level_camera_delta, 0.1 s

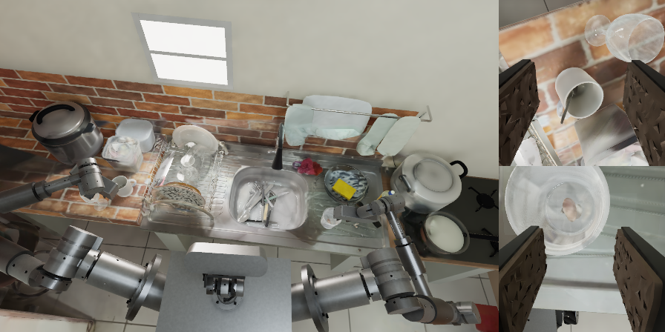R 445 1182 445, -6 97 23, 99 9 -10, 35. L -556 1012 481, -31 94 14, -86 -34 37, 43. Camera 1328, 2 86 51, 100 -3 0

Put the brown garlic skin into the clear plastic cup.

R517513487496508501499 L500500500500500500501
